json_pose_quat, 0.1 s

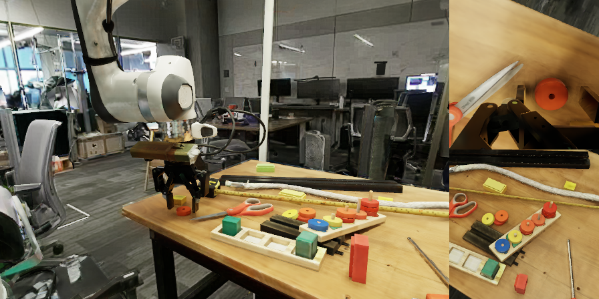R 396 246 17, 0 0 -100, -49 87 0, 59. Camera 63 -305 298, 63 74 -22, 76 -65 -3
{"arm": {"position": [0.396, 0.246, 0.017], "rotation": [0.001, 0.253, -0.968, -0.001], "gripper": 0.059}}

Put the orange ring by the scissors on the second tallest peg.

{"arm": {"position": [0.397, 0.247, 0.015], "rotation": [0.002, 0.250, -0.968, -0.001], "gripper": 0.058}}
